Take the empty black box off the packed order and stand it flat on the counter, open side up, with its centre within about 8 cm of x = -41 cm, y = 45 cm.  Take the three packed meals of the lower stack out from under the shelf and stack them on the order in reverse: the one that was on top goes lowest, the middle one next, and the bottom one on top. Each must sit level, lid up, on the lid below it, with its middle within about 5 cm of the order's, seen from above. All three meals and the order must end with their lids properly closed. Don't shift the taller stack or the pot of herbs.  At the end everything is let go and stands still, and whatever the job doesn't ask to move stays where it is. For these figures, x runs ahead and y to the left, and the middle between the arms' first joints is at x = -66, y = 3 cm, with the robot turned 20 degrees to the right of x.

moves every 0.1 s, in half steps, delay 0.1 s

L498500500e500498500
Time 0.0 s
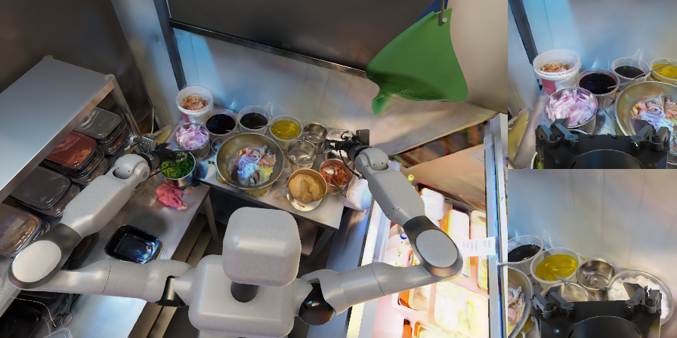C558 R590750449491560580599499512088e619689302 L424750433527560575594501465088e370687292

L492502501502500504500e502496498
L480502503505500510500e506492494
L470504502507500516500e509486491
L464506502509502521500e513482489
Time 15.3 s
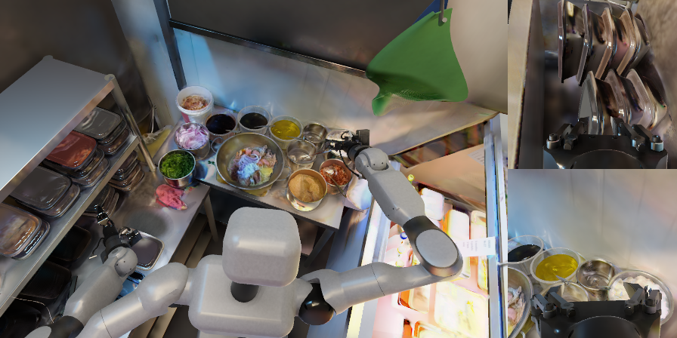C558 R590750449491560580599499512088e619689302 L341786380441523578512597480031e373722244

L489504509
L489502511
L491500509
L496500506
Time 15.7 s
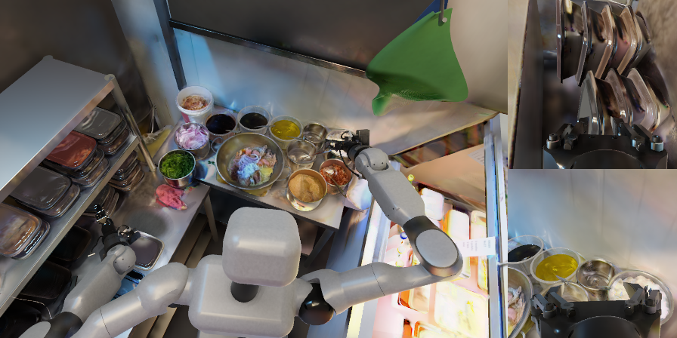C558 R590750449491560580599499512088e619689302 L339786382441523578512597480031e371722246

Le495492510
Le495492508
hold
hold
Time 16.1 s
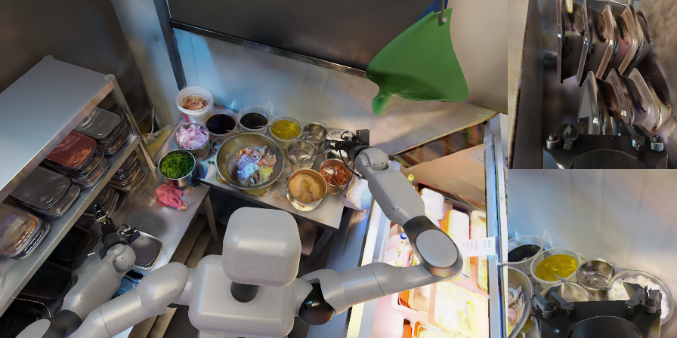C558 R590750449491560580599499512088e619689302 L339786382441523578512597480031e371721247

hold
L500500498502500500469
L500500498502500500469
L498502498500500500480
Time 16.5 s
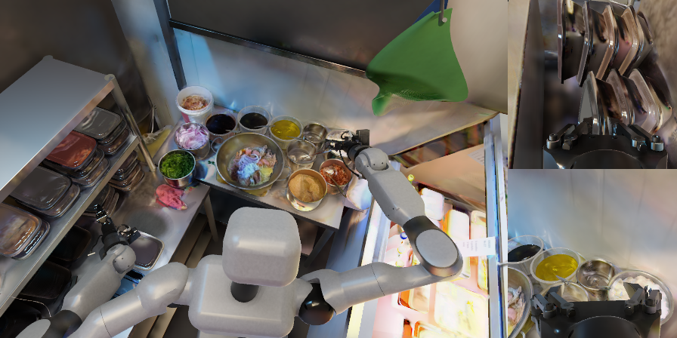C558 R590750449491560580599499512088e619689302 L339786382442523578512597480015e371721247

L498498500500500500491
L498498500500500500491
L500498500502500500491
L500492498506500504491
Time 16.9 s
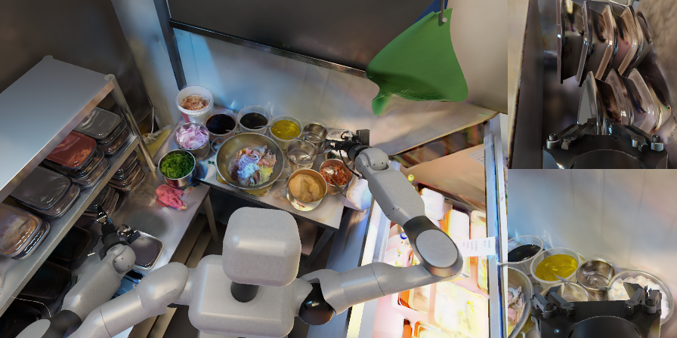C558 R590750449491560580599499512088e619689302 L339786382442523578512597480010e371721247

L502484498510500507491
L504474498515500511491
L506466498521498515492
L506466498523498518493e487522517
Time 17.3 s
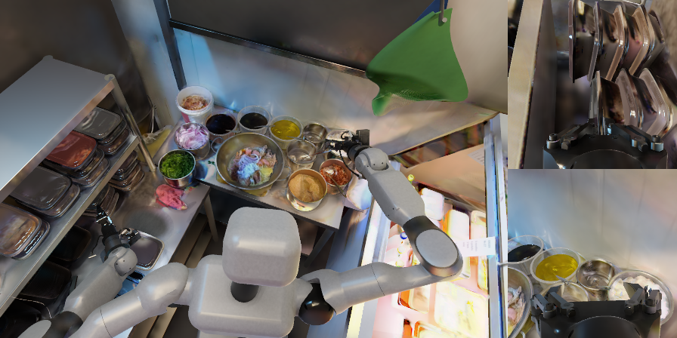C558 R590750449491560580599499512088e619689302 L339782382440512579505599489007e370723247

L510464503525502518494e484522523
L506480502515502511494
L504496502
L504496504
